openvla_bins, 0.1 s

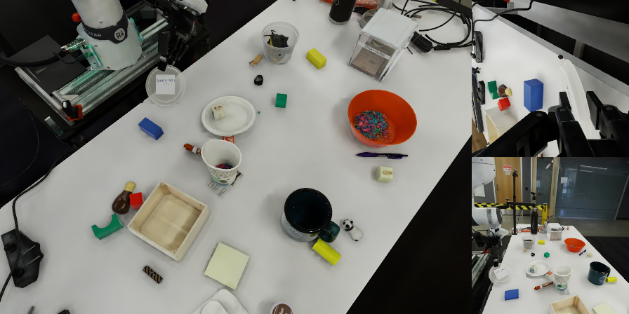R -205 -259 933, -39 90 19, 29 -8 95, 23. Camera 764, -1 -47 -88

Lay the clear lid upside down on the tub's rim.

128 128 128 127 128 128 0
